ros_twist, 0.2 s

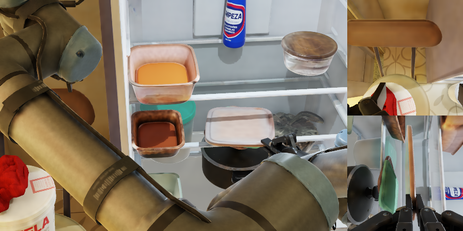R 454 -187 280, 90 41 -12, 13 1 99, 7. L 369 285 512, 47 1 -88, -1 -100 -2, 88. Camera -576 120 1096, 82 -7 -57, -8 -100 0

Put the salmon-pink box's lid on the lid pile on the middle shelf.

right_twist: {linear: {x: 0.195, y: -0.048, z: -0.122}, angular: {x: 0.04, y: -0.42, z: -0.02}}
right_gripper: {position: 0.000}
left_twist: {linear: {x: 0.000, y: 0.000, z: 0.000}, angular: {x: 0.00, y: 0.00, z: 0.00}}
left_gripper: {position: 0.088}
